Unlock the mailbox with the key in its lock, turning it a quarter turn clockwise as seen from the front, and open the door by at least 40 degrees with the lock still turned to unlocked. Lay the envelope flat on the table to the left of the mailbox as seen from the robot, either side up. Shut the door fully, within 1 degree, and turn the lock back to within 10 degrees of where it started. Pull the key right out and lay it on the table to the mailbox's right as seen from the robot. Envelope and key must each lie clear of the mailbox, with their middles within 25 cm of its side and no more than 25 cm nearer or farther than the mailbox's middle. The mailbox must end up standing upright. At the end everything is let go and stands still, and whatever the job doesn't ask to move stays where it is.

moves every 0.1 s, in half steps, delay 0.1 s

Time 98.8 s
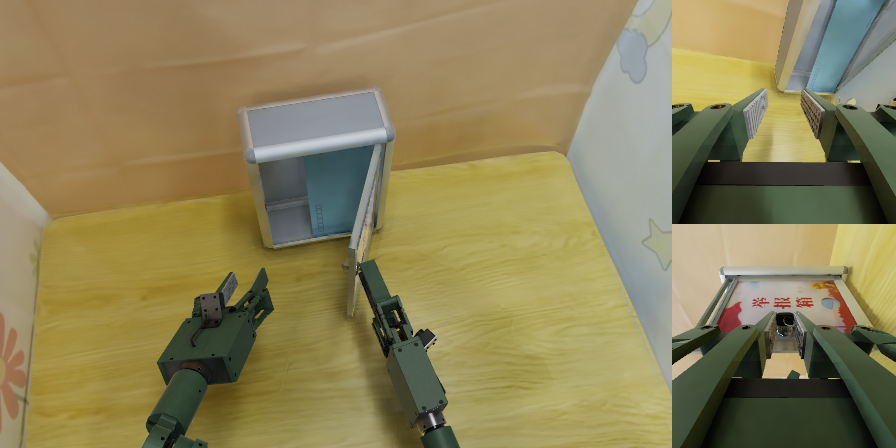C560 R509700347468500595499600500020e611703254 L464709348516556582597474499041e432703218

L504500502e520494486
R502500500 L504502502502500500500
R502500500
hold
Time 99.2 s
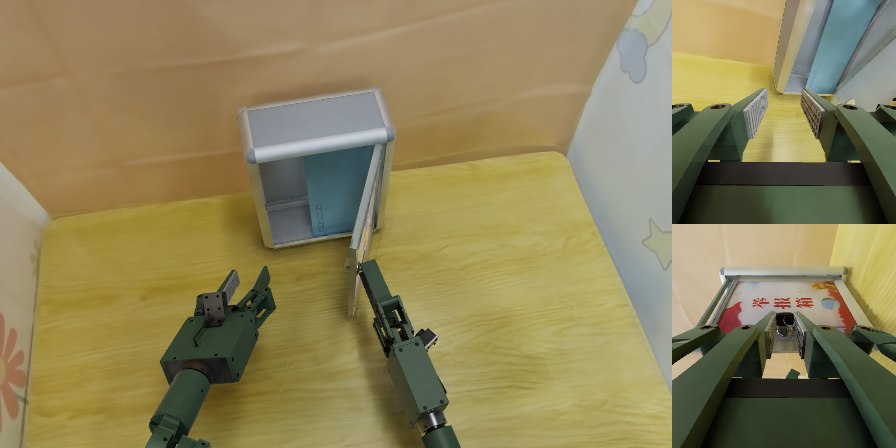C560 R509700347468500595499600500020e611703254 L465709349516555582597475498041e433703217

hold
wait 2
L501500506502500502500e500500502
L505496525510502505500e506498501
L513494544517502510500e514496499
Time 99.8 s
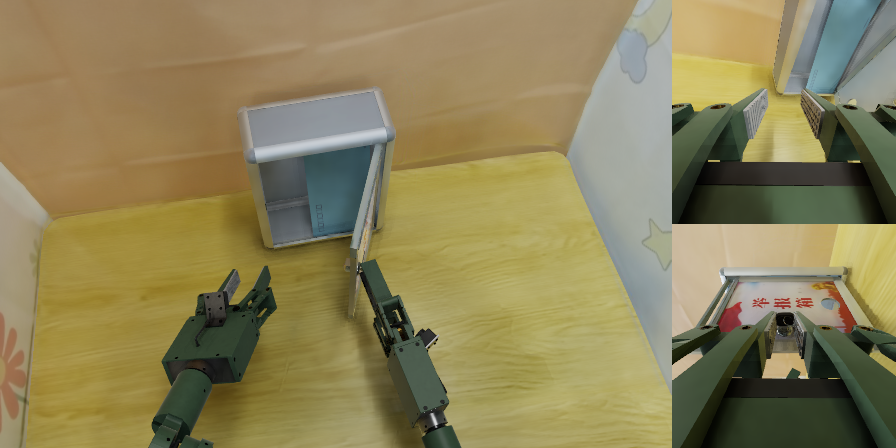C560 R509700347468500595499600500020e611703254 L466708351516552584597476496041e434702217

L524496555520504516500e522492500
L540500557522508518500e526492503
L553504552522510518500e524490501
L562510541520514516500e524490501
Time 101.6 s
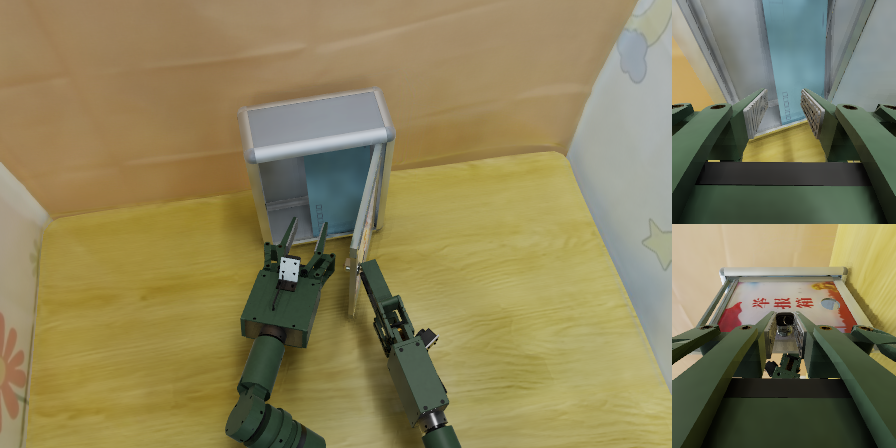C560 R509700347468500595499600500020e611703254 L488712374520531593598500479041e441700224

L504502517
L504504517500498500505e483506526
L506506523500498500505e478508538
L505502527502500502505
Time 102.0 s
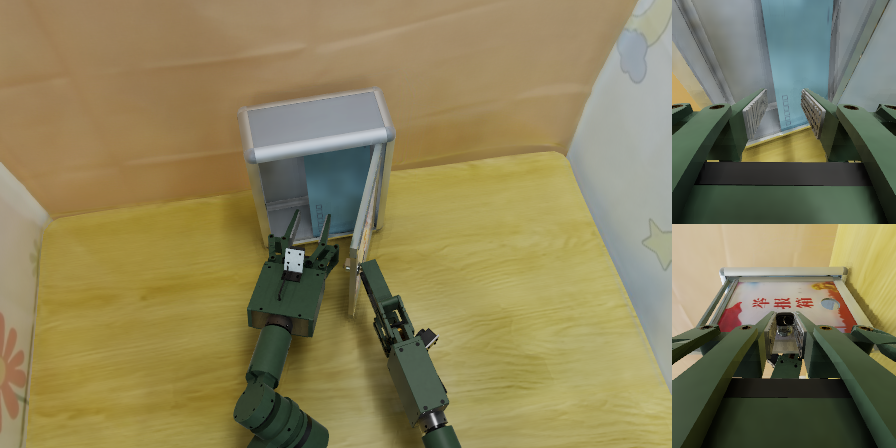C560 R509700347468500595499600500020e611703254 L489713378519531593598499481044e440700230

L505504525
L507504527
L506504523e486500535
L506504523500498500505e480502536
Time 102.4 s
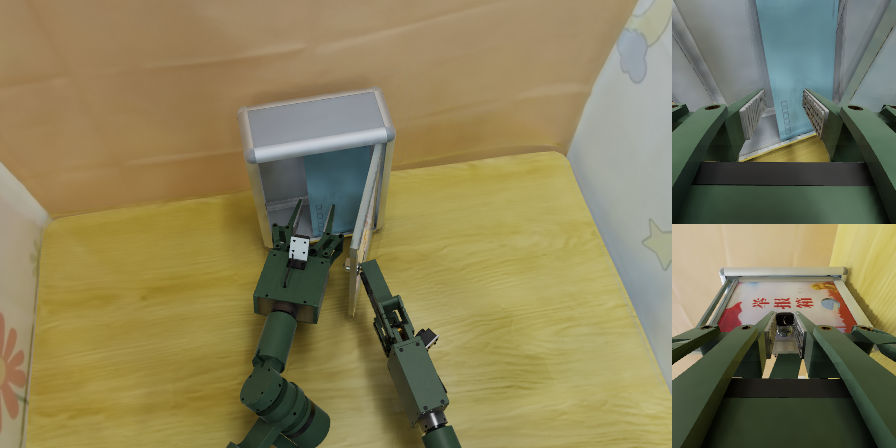C560 R509700347468500595499600500020e611703254 L490715383518531593598500481045e439700236

L507504525500500500505
L506502519
L506504519
L510506523500502500500
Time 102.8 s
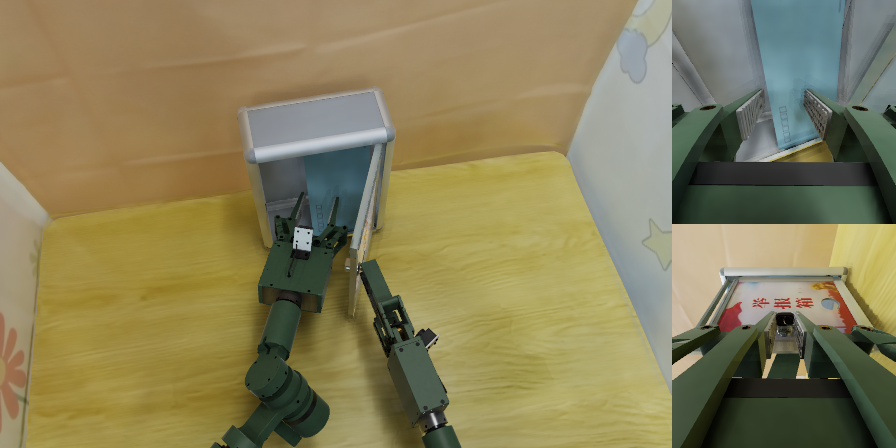C560 R509700347468500595499600500020e611703254 L492716388518531593598500481049e437699242

L506502517e477500530
L506502515500504500505e473502531
L510504519502506502505
L509502511
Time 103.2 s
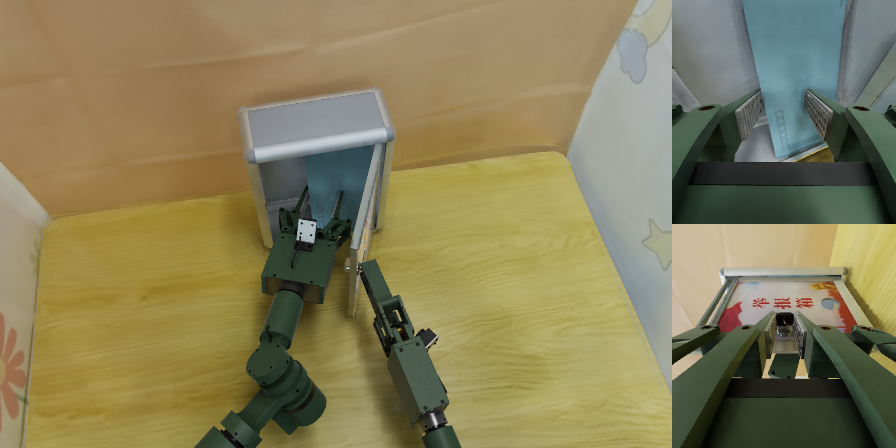C560 R509700347468500595499600500020e611703254 L494717391521531593598500478052e434699247

L508500501500504500500
L498500498500504500485e479504506
L486500499500502500485e475506505
L484498498500500500475
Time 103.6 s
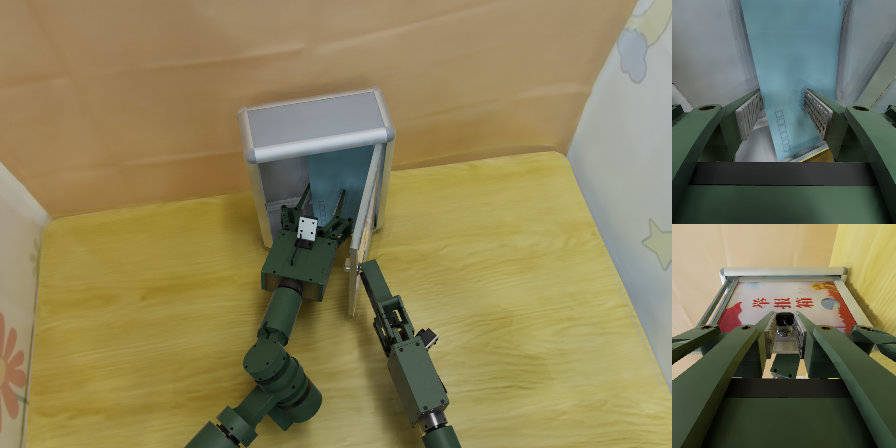C560 R509700347468500595499600500020e611703254 L493717391523531592597500476034e432699248

L484498498500500502490
L488498495500502500486
L493498493500504500494
L497500486500510502490
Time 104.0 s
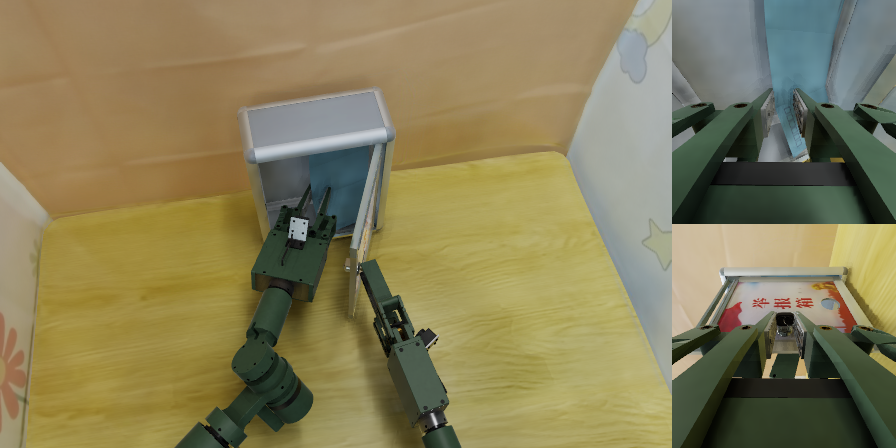C560 R509700347468500595499600500020e611703254 L491716390524531592597500475018e427701248

L500498482500516500494
L502498478500520500492
L503496476500522500495
L506496479500524500500
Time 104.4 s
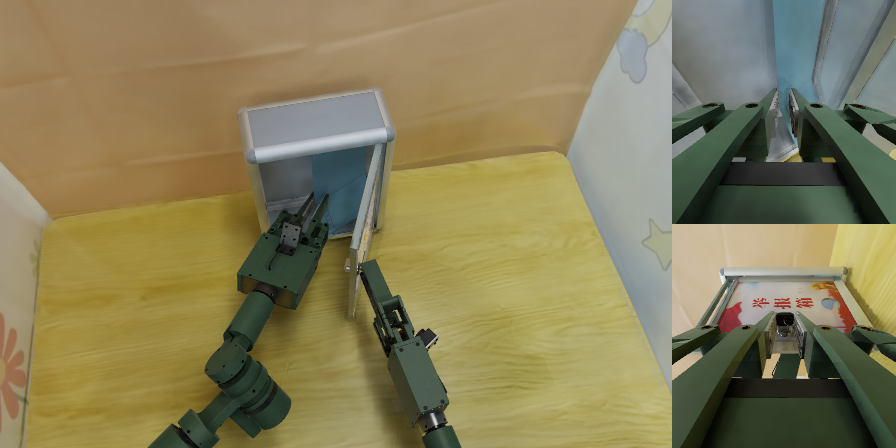C560 R509700347468500595499600500020e611703254 L492715386537531588592499461008e415702250

L508498481502524502500
L509500491502514502500
L510500501500506500500
L513500509
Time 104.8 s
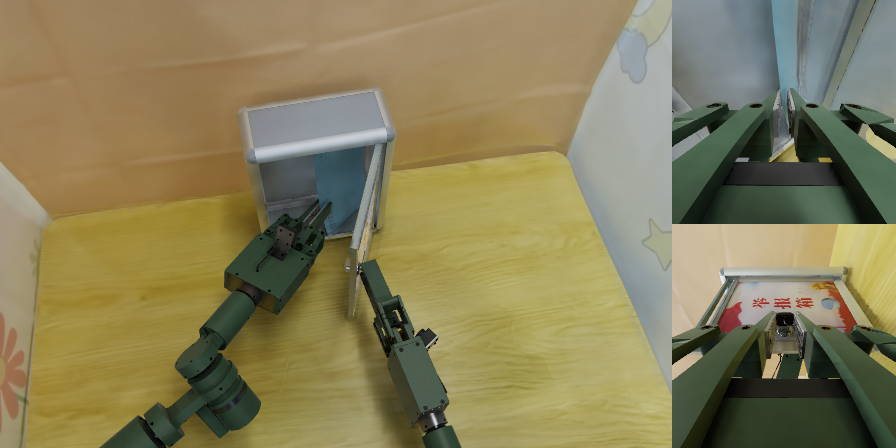C560 R509700347468500595499600500020e611703254 L494715384547531583587500451007e405701254

L510500515
L507498511
L505498509
L507500511
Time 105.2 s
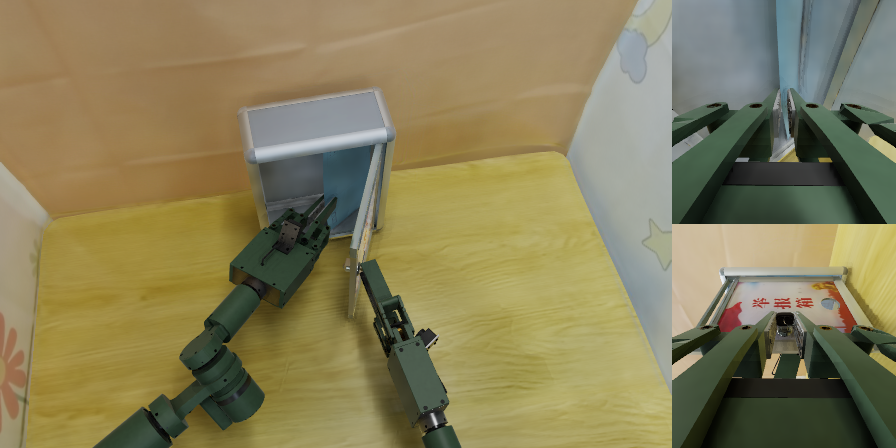C560 R509700347468500595499600500020e611703254 L496715386547531583587500450007e406700256

L504500504500500500492
L498500498500500500492
L498500498500500500494
L500500500500500500494e509502493
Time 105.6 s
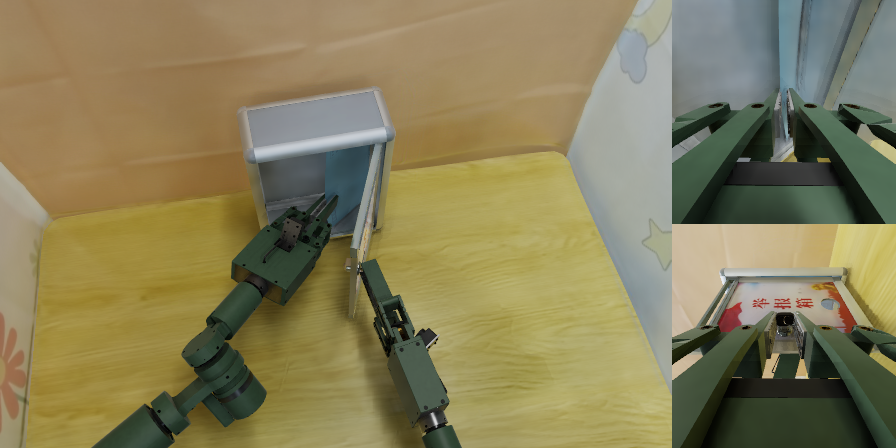C560 R509700347468500595499600500020e611703254 L496715386547531583587500450006e407700257

L500492500500500500494e506502497
L500482500
L500474502
L500472502
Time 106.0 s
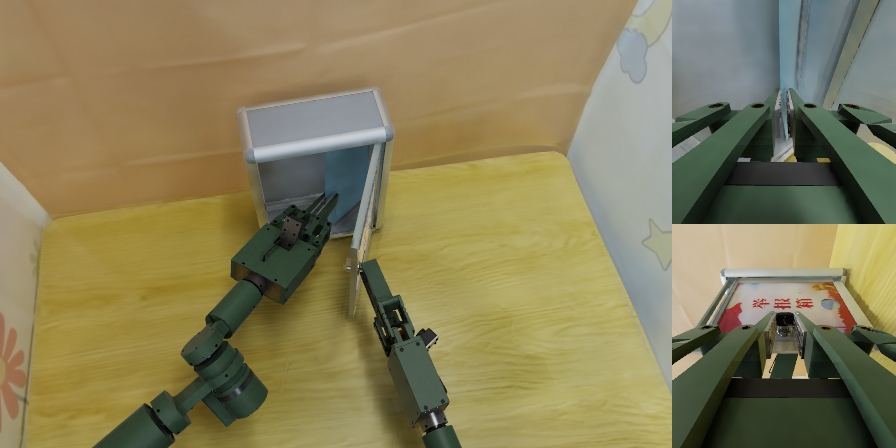C560 R509700347468500595499600500020e611703254 L496712386547531582587500450005e407700257

L501476494
L501480486
L501490490
Le509504493
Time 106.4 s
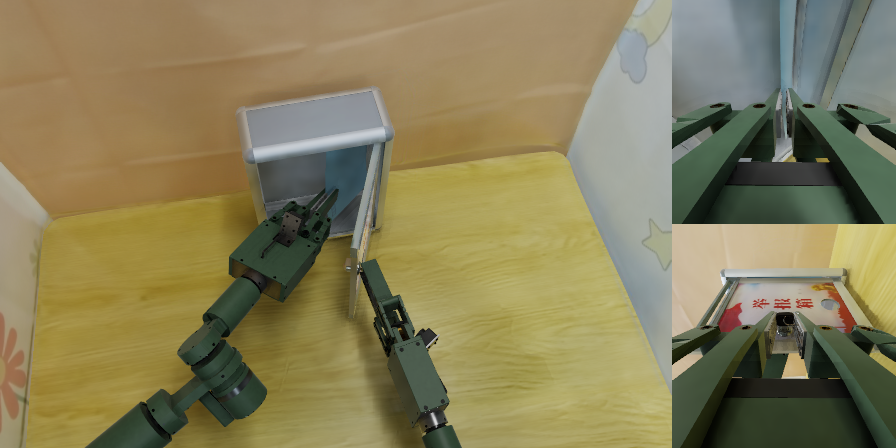C560 R509700347468500595499600500020e611703254 L496708385548530583587500450004e406699257

Le509504493
hold
hold
hold
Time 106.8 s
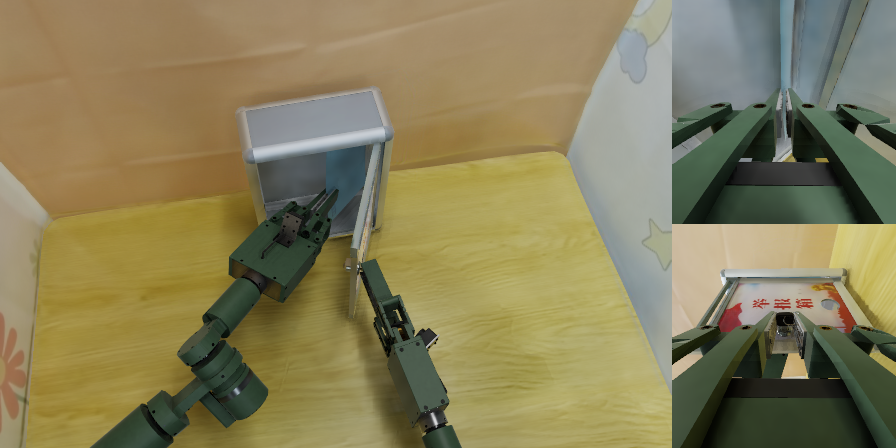C560 R509700347468500595499600500020e611703254 L496708385548531583587500450003e407700256

L493500489500498500496
L488500479500496500496
L487502474500496500497
L487502474500496500500
L490502481
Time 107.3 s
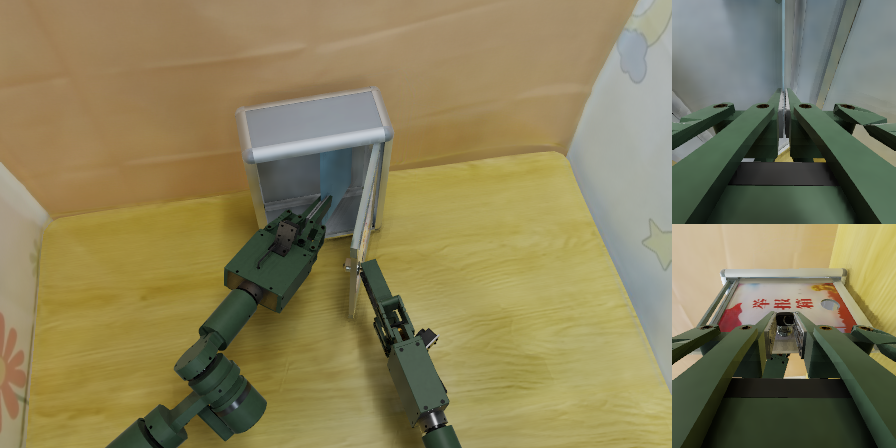C560 R509700347468500595499600500020e611703254 L493708380545530584588500453001e407702251

L490502479500496500500e516510467
L488502477e520512460
L489502475498496500499
L487502474498494500499
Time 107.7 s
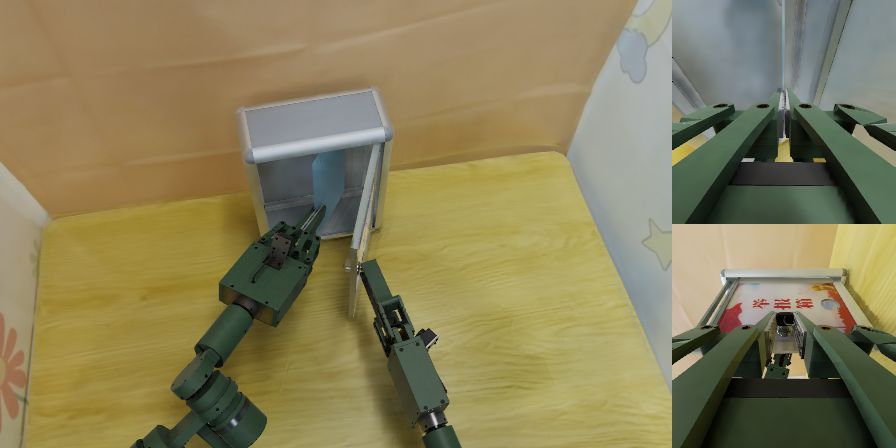C560 R509700347468500595499600500020e611703254 L491708376542531585590500456001e409704244

L489502475500496500499
L489502475500496500499
L490502481
L492500481500496500499
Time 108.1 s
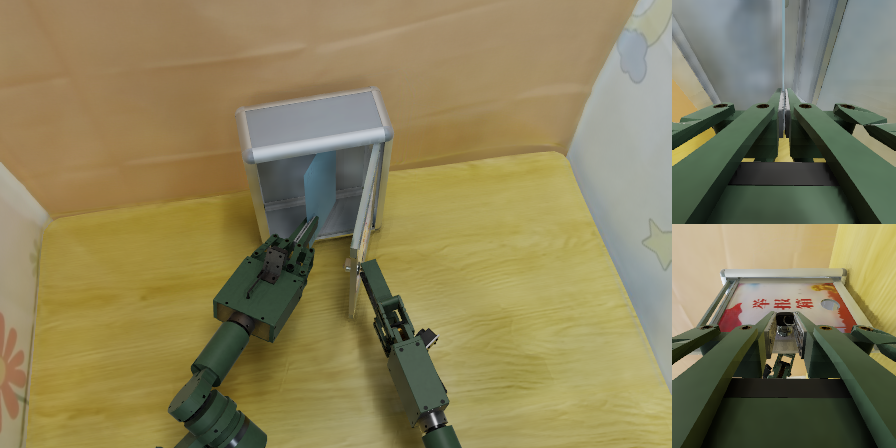C560 R509700347468500595499600500020e611703254 L488708371540531587591500458001e411705237

L488500477e518504462
L489502475500496500499
L487502474500494500499
L487502474500494500499
